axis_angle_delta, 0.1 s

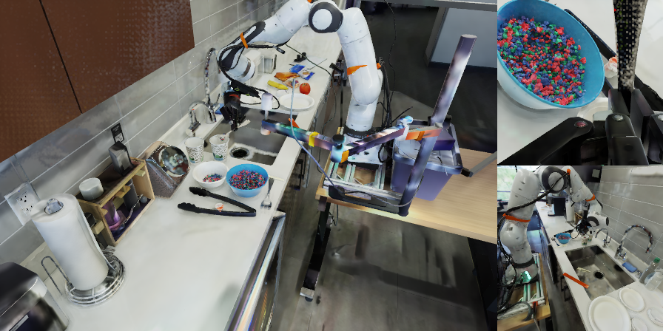R 480 284 203, -43 78 -46, 54 63 56, 9. Camera -17 1316 868, 31 -74 -60, -92 -38 0

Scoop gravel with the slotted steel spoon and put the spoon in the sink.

position: 0.8 -1.4 -0.4; rotation: 0.92 0.39 0.00 9.5; gripper: 0.0
